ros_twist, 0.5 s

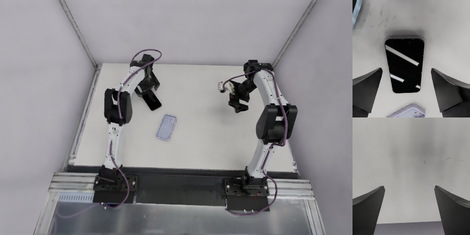R 384 -269 136, 4 37 -93, 100 -6 2, 89. L 510 202 49, 32 15 -94, 56 -83 6, 89. Camera -168 14 949, 49 2 -87, 3 -100 0

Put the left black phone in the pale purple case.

right_twist: {linear: {x: 0.000, y: 0.001, z: 0.000}, angular: {x: 0.00, y: 0.00, z: 0.01}}
right_gripper: {position: 0.090}
left_twist: {linear: {x: 0.000, y: 0.000, z: -0.002}, angular: {x: 0.00, y: 0.00, z: 0.00}}
left_gripper: {position: 0.090}
